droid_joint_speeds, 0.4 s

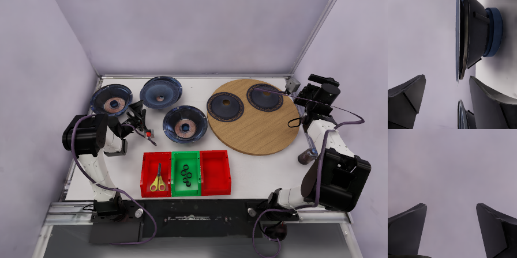R joints -22 84 56 15 1 -88, 425 -514 272, 90 -38 -23, 20 -12 97, 70. L joints 5 120 34 83 47 92, 453 244 109, 74 -67 -4, -3 2 -100, 60. Camera -112 10 856, 51 -1 -86, -1 -100 0

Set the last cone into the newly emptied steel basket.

[0.00, 0.00, 0.00, 0.00, 0.00, 0.00, 0.19, -0.05, 0.04, 0.09, -0.06, -0.04, -0.01, 0.33]
